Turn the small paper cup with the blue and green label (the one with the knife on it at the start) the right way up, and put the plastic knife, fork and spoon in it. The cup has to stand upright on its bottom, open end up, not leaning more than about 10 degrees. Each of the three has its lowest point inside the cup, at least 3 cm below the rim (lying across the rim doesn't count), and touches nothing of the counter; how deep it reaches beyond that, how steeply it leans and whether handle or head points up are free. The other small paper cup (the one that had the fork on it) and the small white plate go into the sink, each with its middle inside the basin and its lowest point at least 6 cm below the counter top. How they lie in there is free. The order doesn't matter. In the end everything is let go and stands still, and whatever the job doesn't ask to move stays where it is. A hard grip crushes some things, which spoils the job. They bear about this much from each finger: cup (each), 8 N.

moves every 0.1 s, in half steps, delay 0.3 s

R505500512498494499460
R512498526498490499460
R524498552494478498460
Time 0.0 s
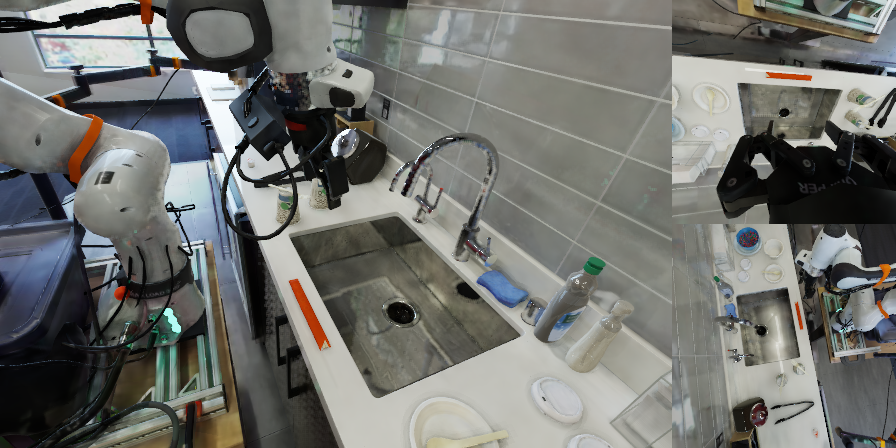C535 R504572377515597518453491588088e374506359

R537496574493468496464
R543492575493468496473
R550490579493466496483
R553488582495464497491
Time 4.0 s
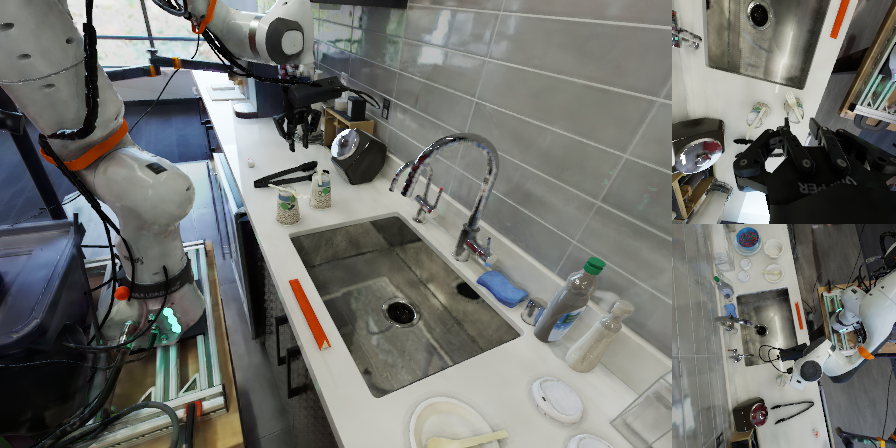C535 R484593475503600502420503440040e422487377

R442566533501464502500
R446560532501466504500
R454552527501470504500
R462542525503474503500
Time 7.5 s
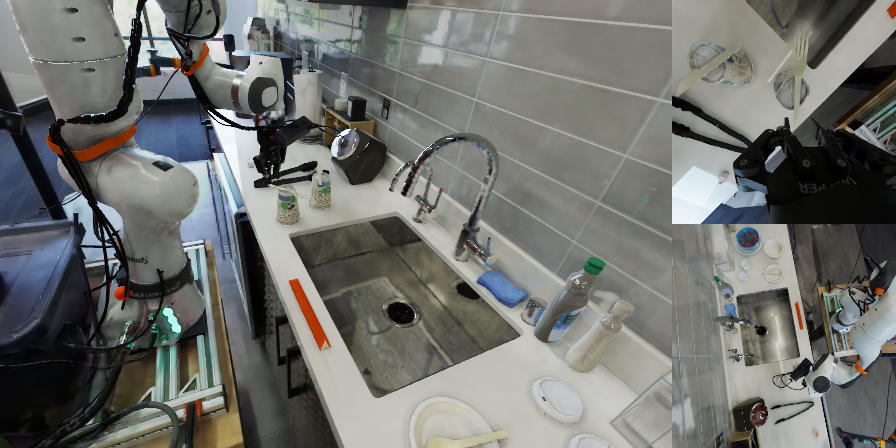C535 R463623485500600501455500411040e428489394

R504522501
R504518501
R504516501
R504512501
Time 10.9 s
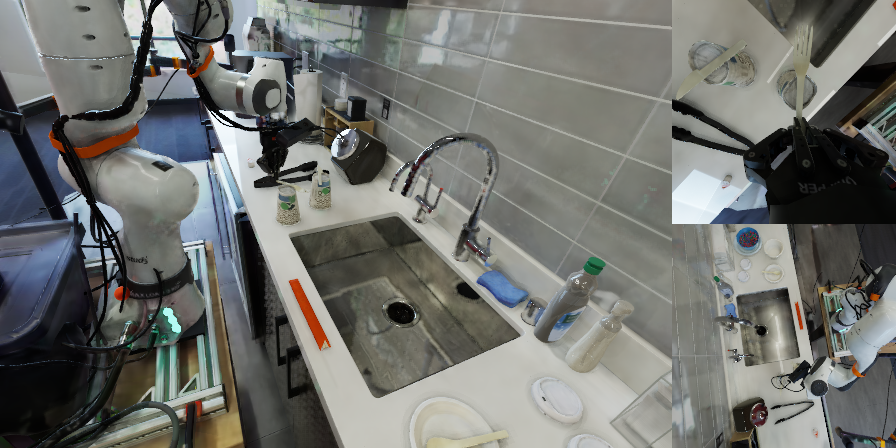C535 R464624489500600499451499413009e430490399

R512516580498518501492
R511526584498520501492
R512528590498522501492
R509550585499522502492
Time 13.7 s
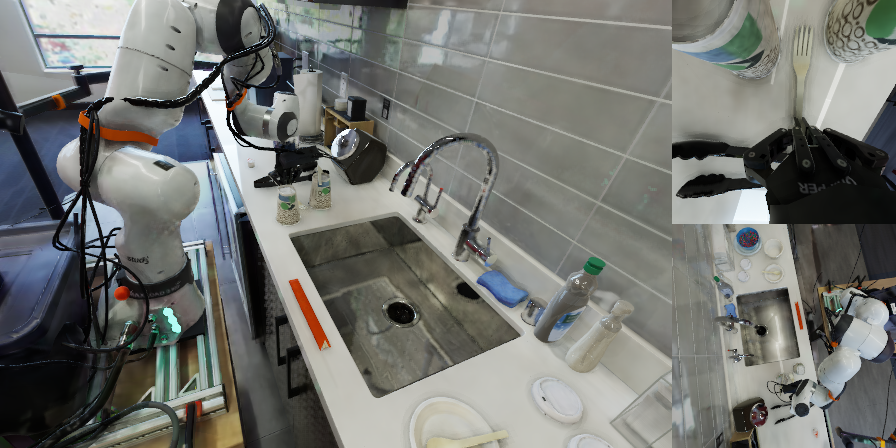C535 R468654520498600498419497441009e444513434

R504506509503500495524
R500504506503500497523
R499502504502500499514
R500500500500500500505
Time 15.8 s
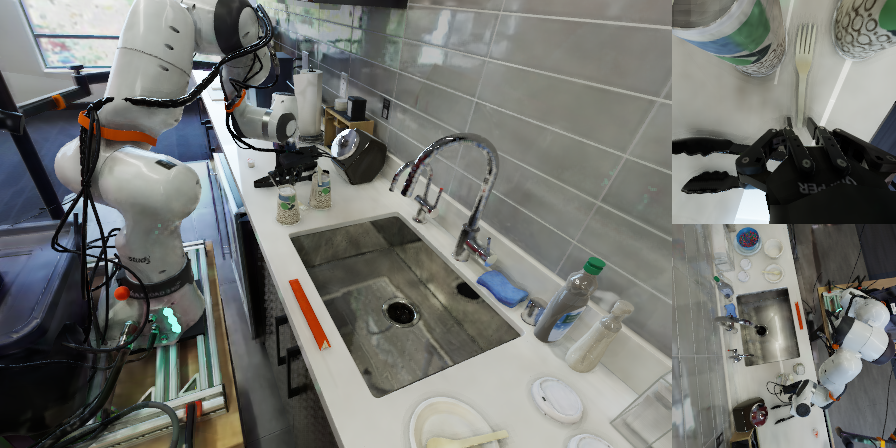C535 R469654522500600500419500441033e443513435

R509412393483528495540
R509428385481528493540
R506440390483526494536
R505446394484526492527
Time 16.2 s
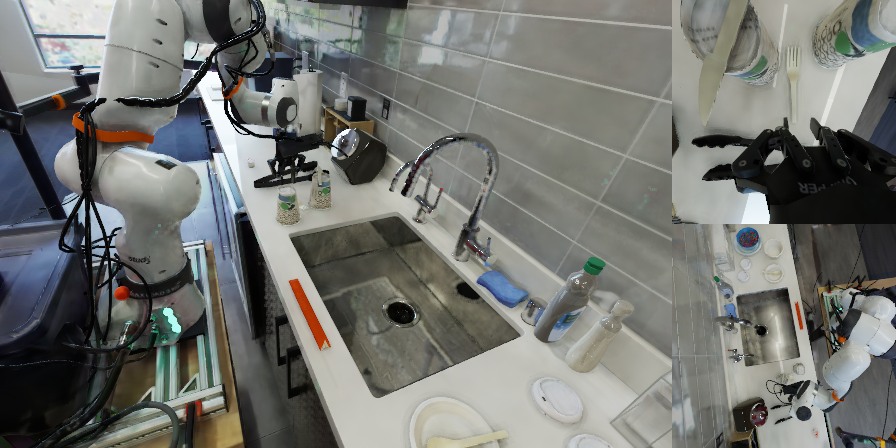C535 R471642517501600496415498447048e441507429

R503446393484526492519
R504448398484524490510
R502450405486522490500
R501454418488520491500
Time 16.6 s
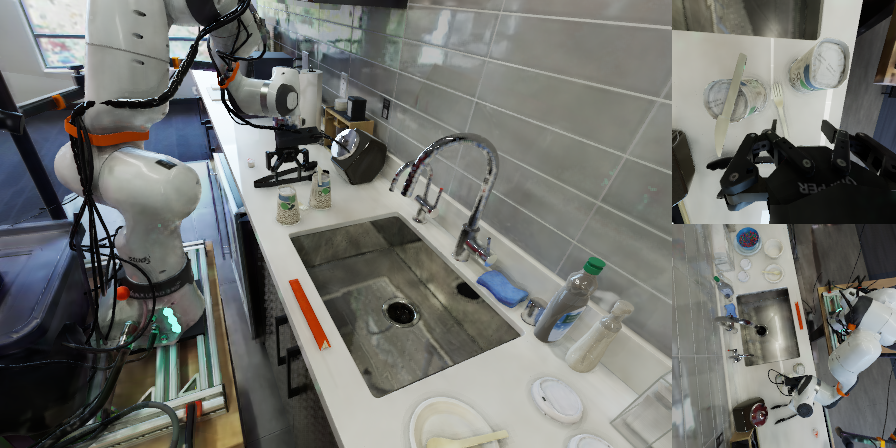C535 R473634504502599487409496460083e438501420

R500462430489516493500
R499468440491514494500
R499474448493512494500
R499478456495508495500
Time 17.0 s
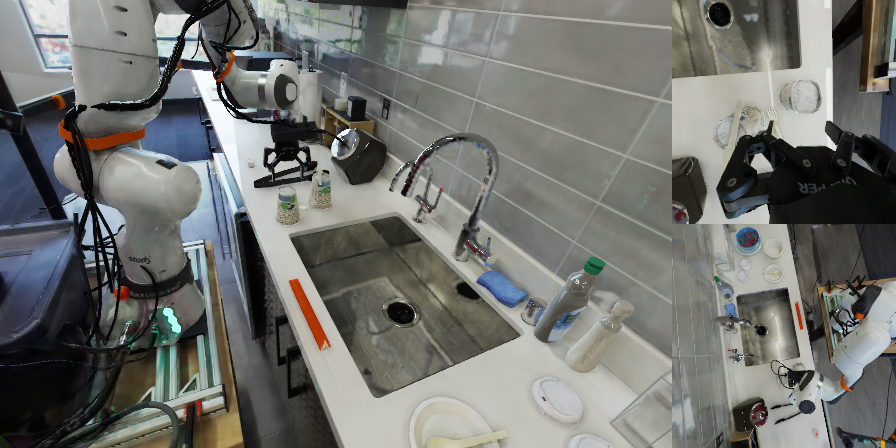C535 R474628492504598479405498470089e436496413

R497480462495506497500
R497482464495506497500
R498482467495506497500
R498482468495506497500
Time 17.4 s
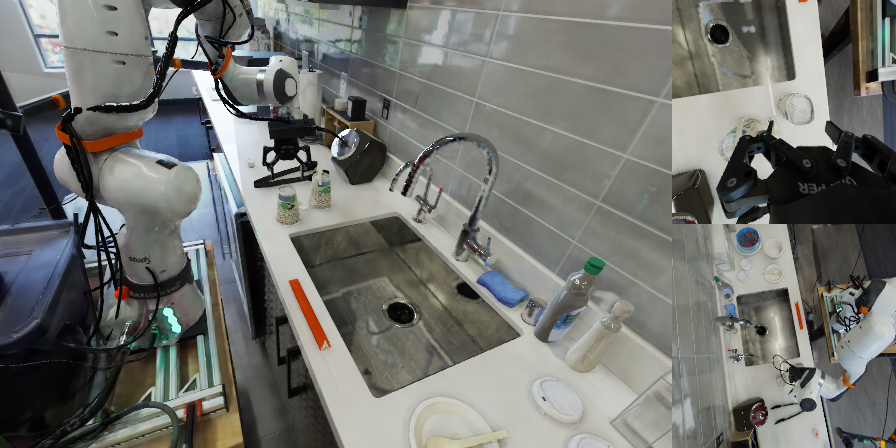C535 R475625486504597476403499476089e435494409

R499484471497504497500
R498486475
R497488479
R496490483
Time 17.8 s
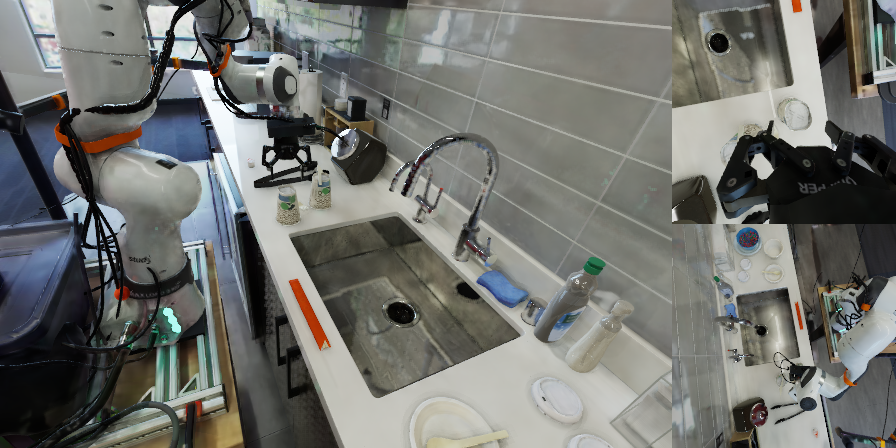C535 R475623484504596474402499479089e434494408

R498492485
R498492485
R497494489
R496494493
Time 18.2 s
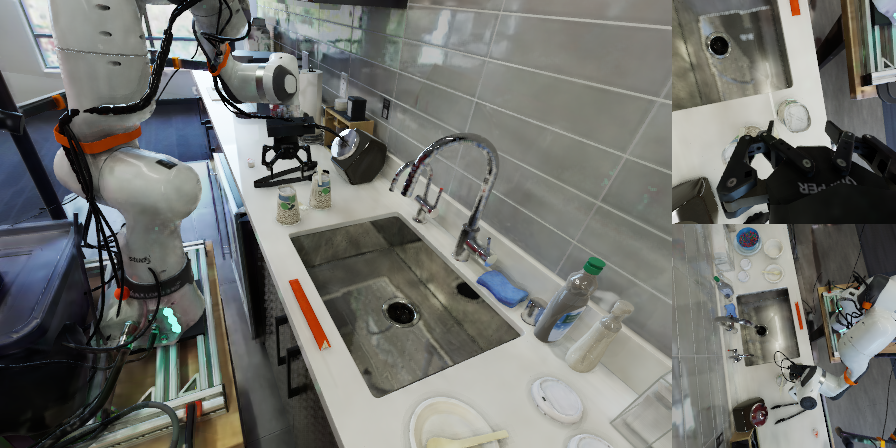C535 R475623482504596473402499480089e434493407

R497496495
hold
hold
hold
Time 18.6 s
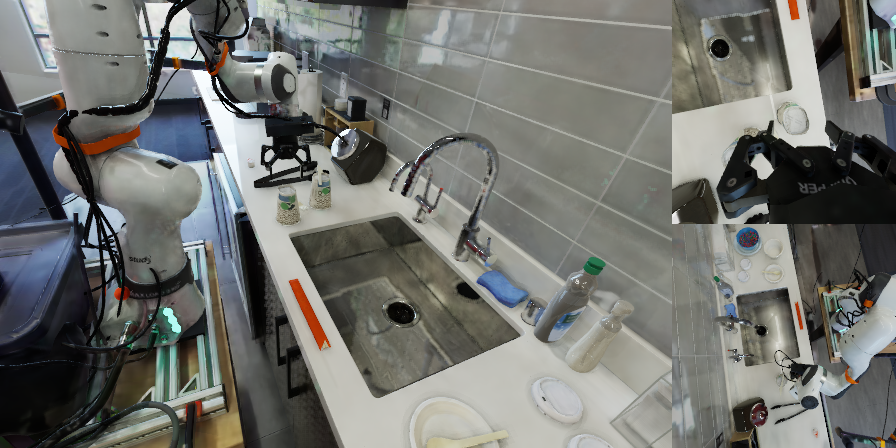C535 R475622481505596473402500480089e433493405

R501502502
R501502502
R501502502
R501502502
R501502502
R501502502
R501502502
R501502502
R501502502
R501502502
R501502502
R501502502
R501502502
R501502502
R503510503
R503516505
R505530505
R504538507
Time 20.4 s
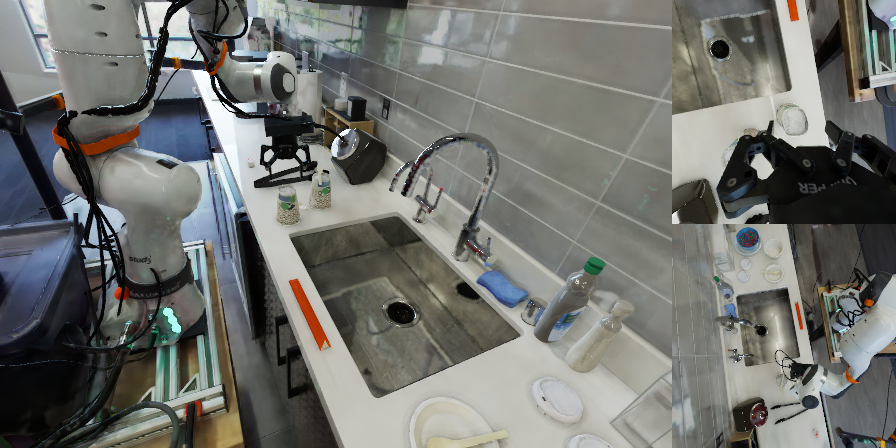C535 R474622480505596473402500480089e433493405

R506540508
R506534508
R506528508
R504524507
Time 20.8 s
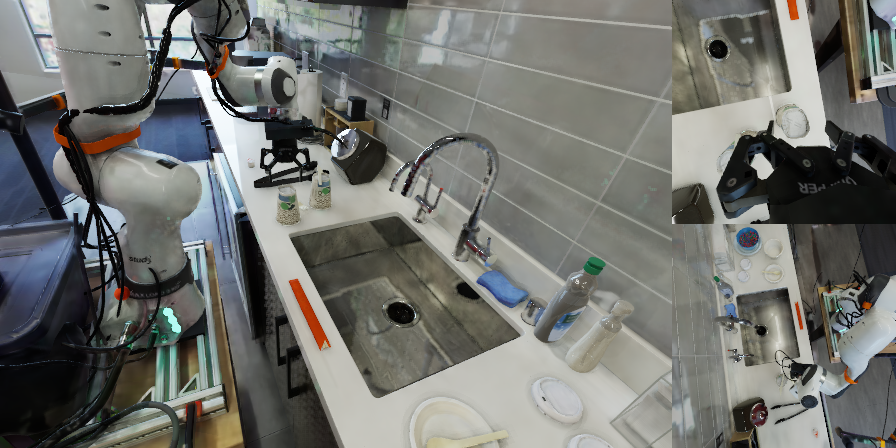C535 R474625480505596472402499480089e434493407

R504522507
R504522507
R504520507
R505518505
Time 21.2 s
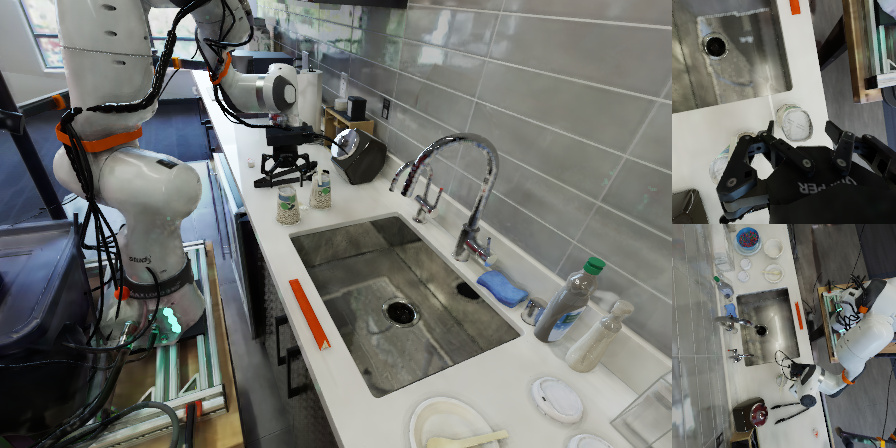C535 R475629480505596471402499479089e435495410

R505516505
R505512505
R503508505
R503506505
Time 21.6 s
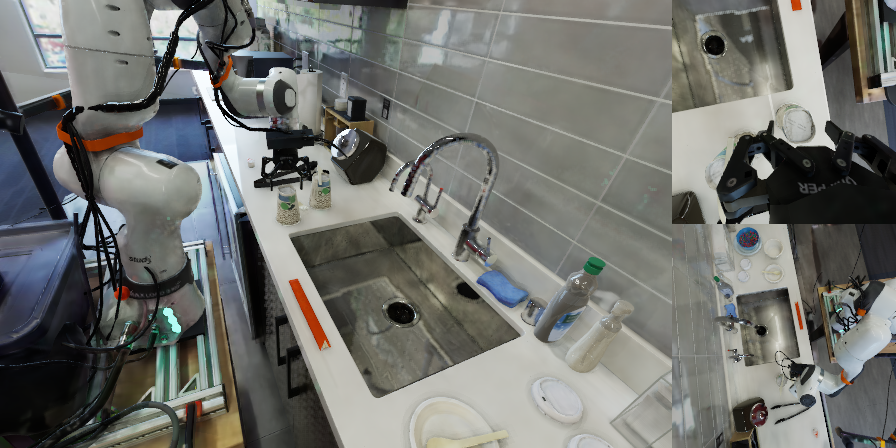C535 R475632480505596471402499479089e435495411

R503504505
R503504505
R503504505
R503504503
hold
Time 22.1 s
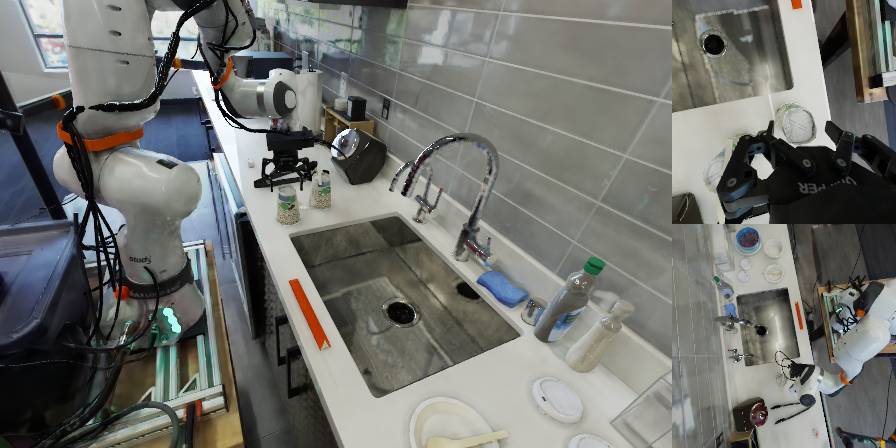C535 R475632480505596471402499479089e435496412

R501502496
hold
hold
hold
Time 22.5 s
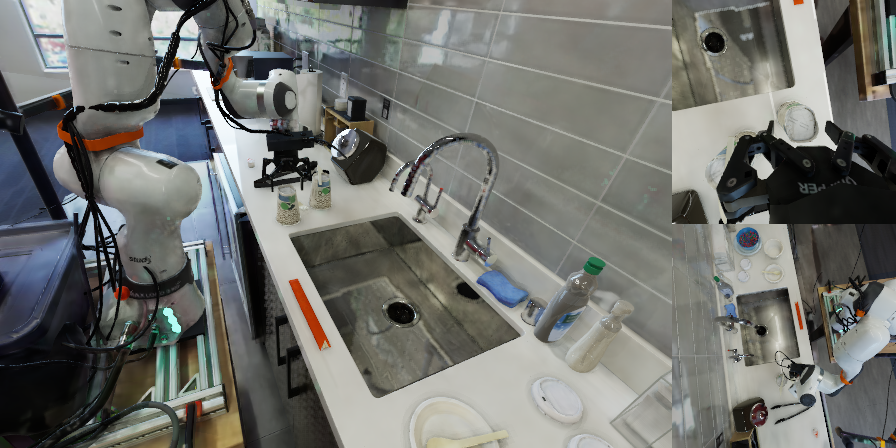C535 R475633481505596473402500480089e435496412

hold
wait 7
R500498500500502500480
R501498498500502500480
R499500498498500499482
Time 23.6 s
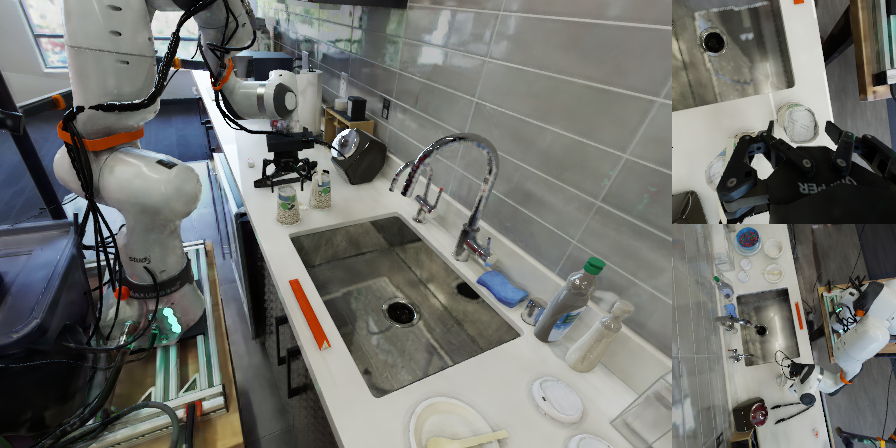C535 R475633481505596473402500480089e436496412

R499500498498500499492
hold
hold
hold
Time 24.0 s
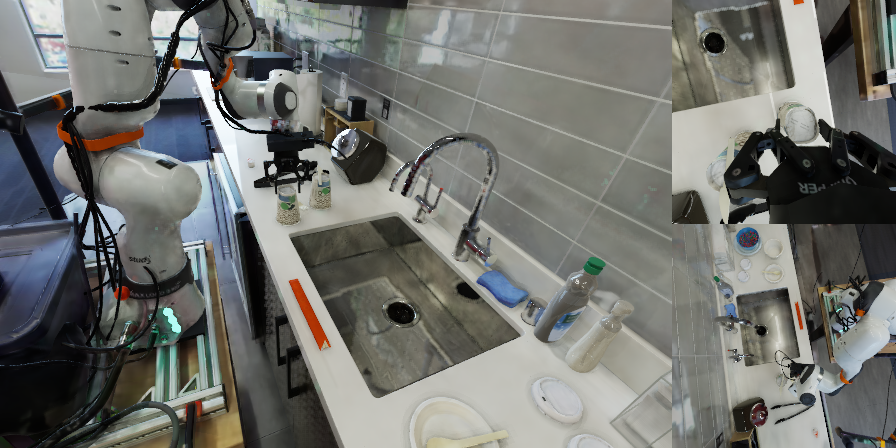C535 R475633481505596473402500480068e436495411

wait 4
R500506500
R500510500
R500516500
R499522502
R501526502
R500530506
R502532509
R503534511
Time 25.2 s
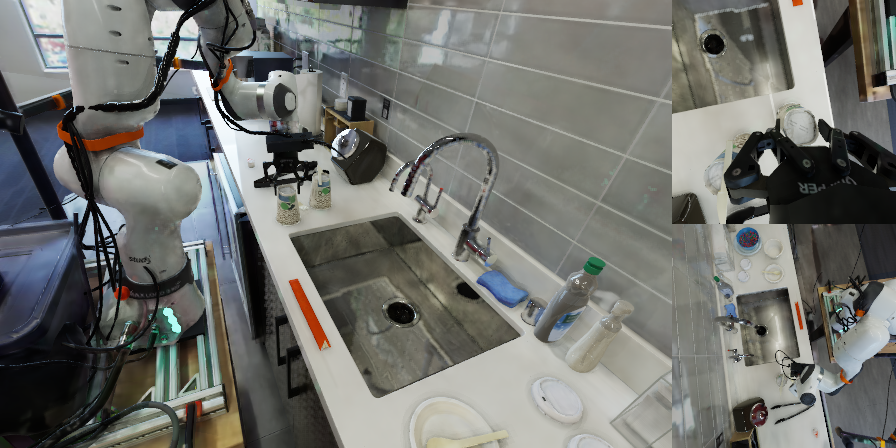C535 R475634480505596472402500480068e436496412

R503534513
R505534514
R505534514
R505534514
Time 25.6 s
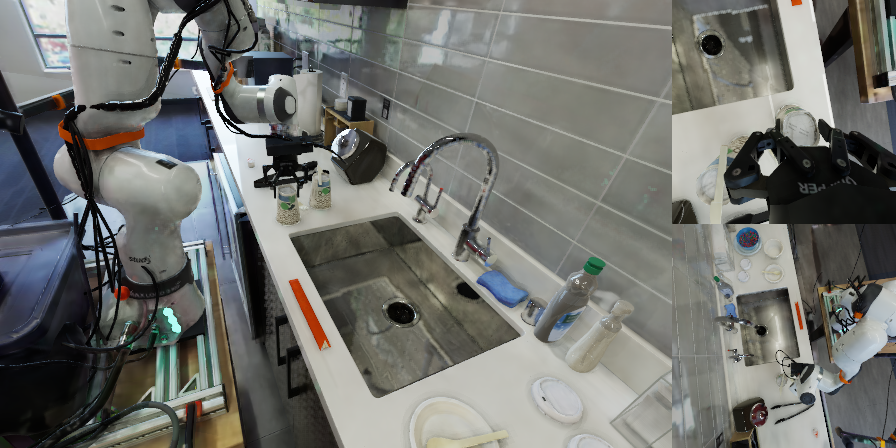C535 R475636479505595471402499480068e436496413

R505534514
R505534512
R505534512
R505534512
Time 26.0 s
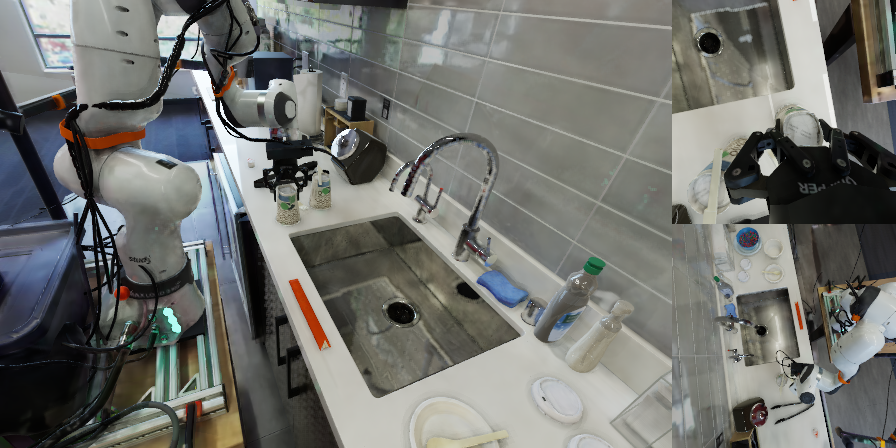C535 R474639479505595471402499480068e437497415

R505534512
R505536512
R507530512
R505528512
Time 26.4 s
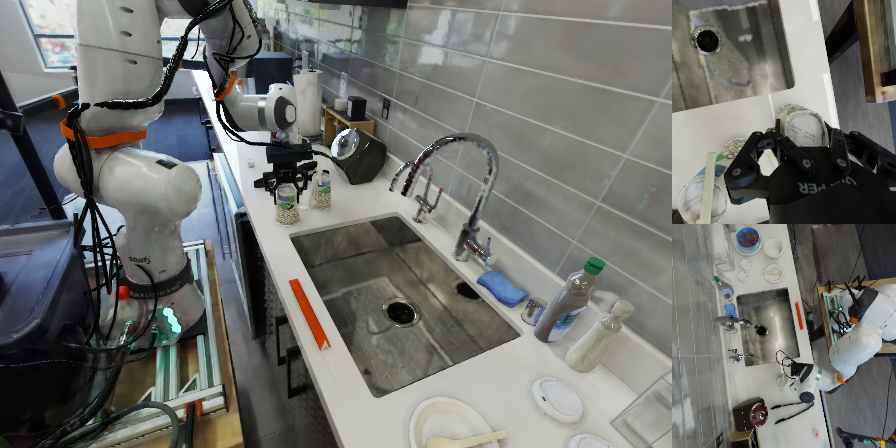C535 R474642479505595471402499480068e437498417

R505528512
R506528510
R506526510
R506526510
R500500500500500500500
hold
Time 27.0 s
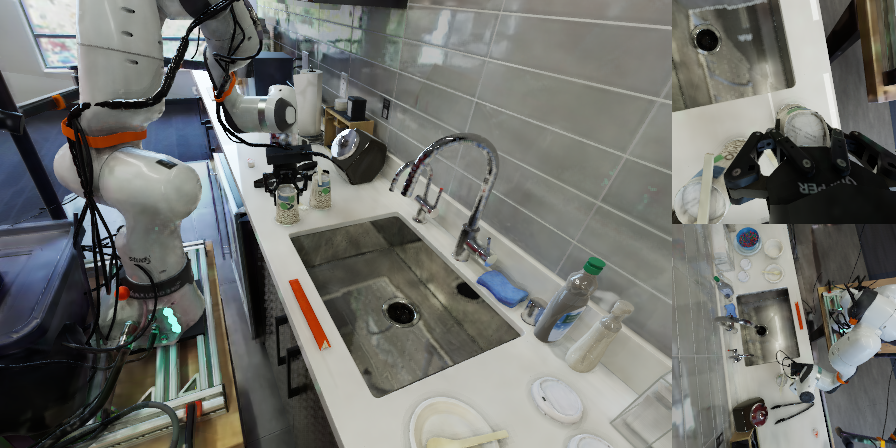C535 R474643480505596471402499480069e438499417

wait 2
R500488500
R500476500
R506448491502502501500
R511422480504504501500
R526422455504510501500
R535432430504514501500
R537450421501514502500
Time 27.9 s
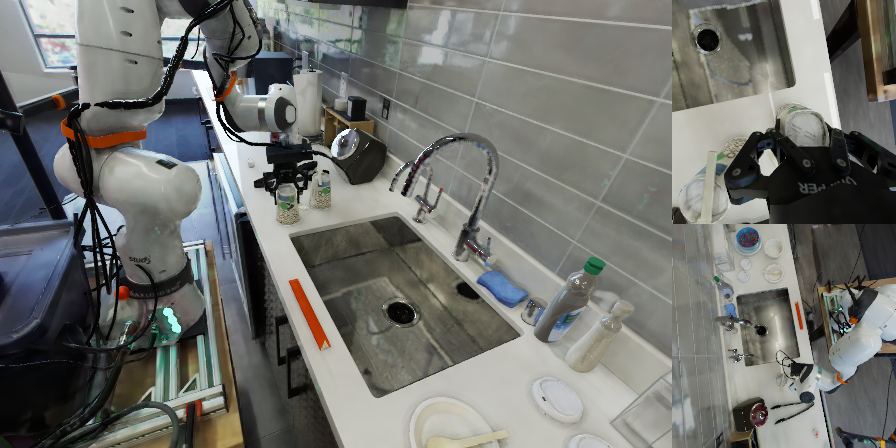C535 R475641480506596472402500481068e437498416

R539470413501514502500
R540484411499514502500
R542490410501514502500
R532492434501508502500
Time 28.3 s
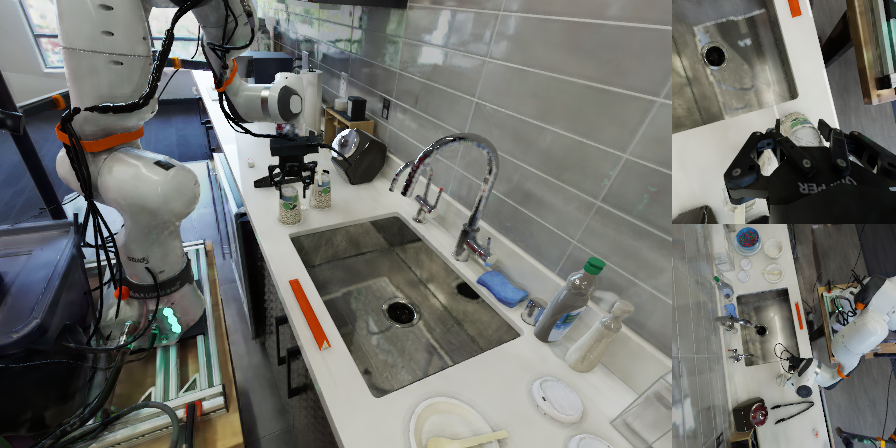C535 R481633472504596473401501488068e436494407

R533494436504508501500
R537494435504510501500
R544496427504512501500
R535496443506508502500
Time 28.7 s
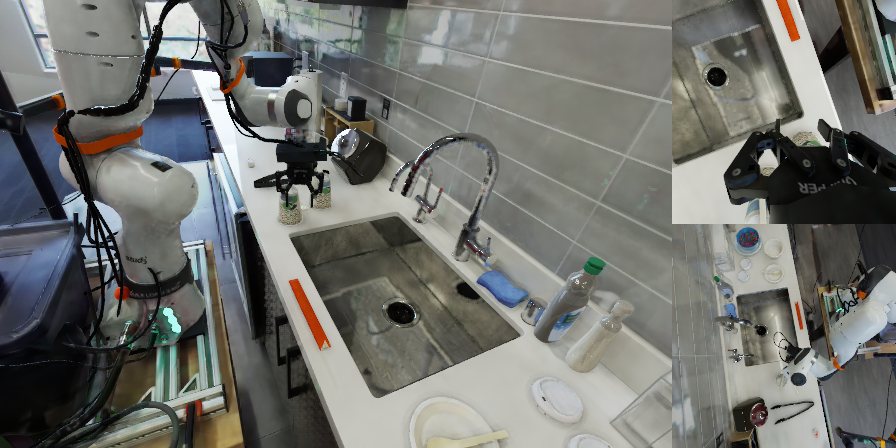C535 R487632460501596471400500497068e437492402

R538496442506508500500
R541496438506510500500
R545496429506512500500
R537496445506508500500
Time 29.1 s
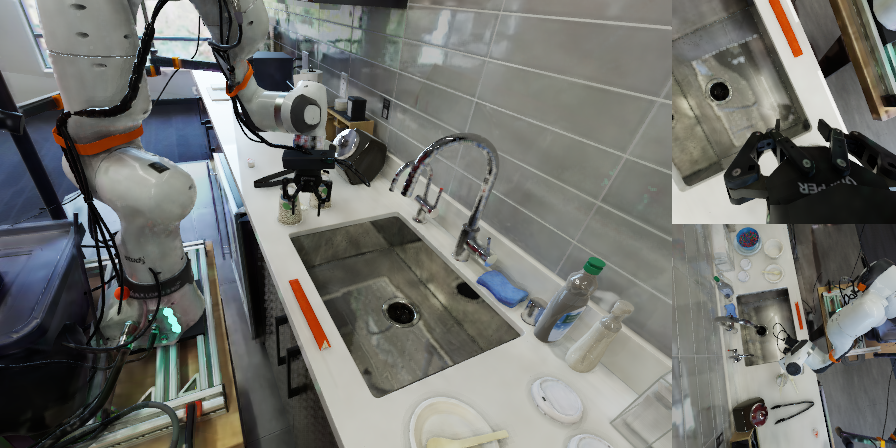C535 R492633450499595470400500504068e438491399

R538496442506508500500
R541496438506510500500
R547498430506512500500
R537496445506508500500
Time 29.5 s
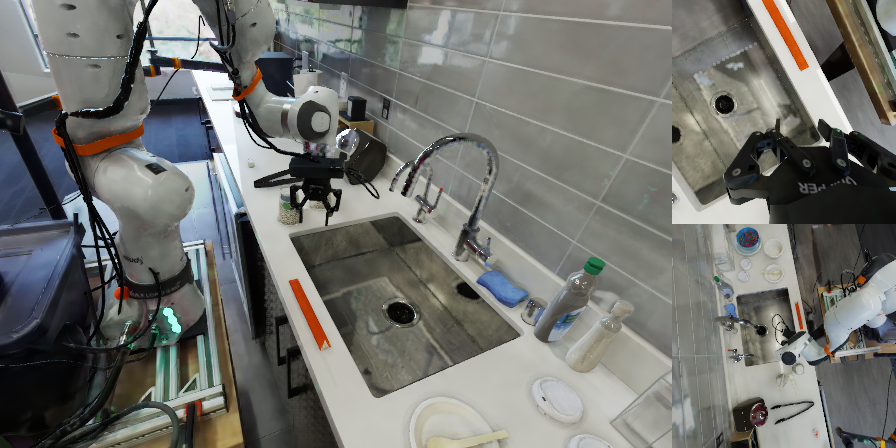C535 R498633440497595470401500511068e439491396

R540496442506508500500
R540498440506510500500
R547498430506512500500
R539498446506508500500
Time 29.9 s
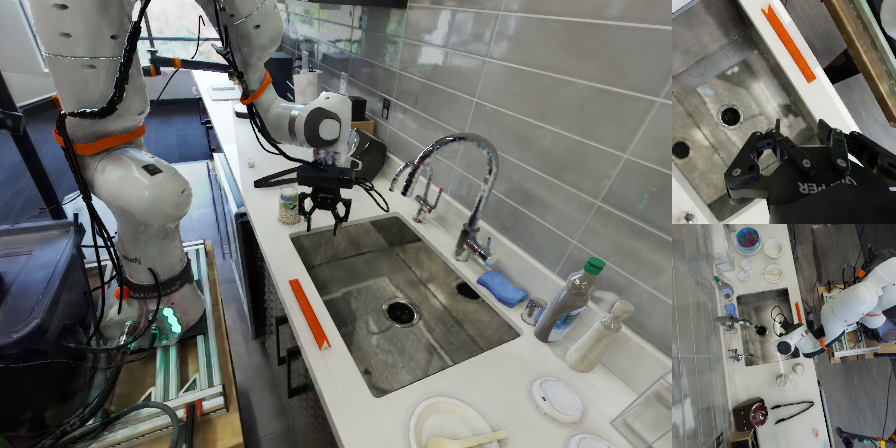C535 R504634431495595471402500518068e440491393

R542498443504508499500
R545500439504510499500
R552502429504512499500
R543502445504508499500
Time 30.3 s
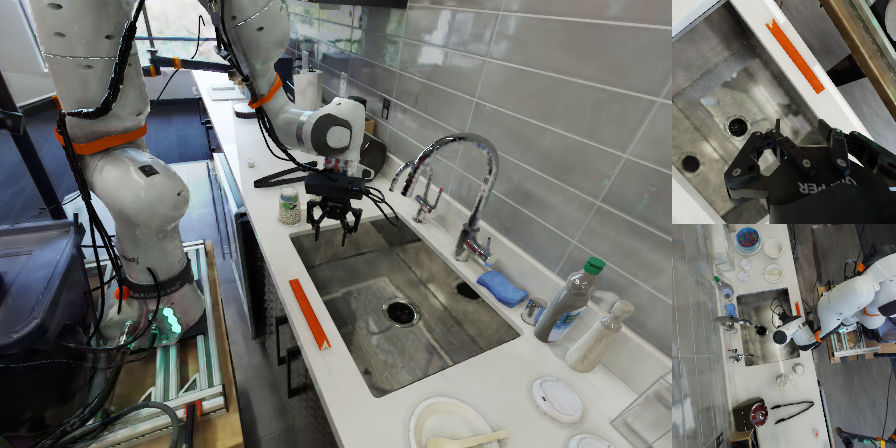C535 R510634421492596472403500526068e441491391

R546514444502510499500
R549526445502510499500
R552534443502510499500
R547556452502508499500
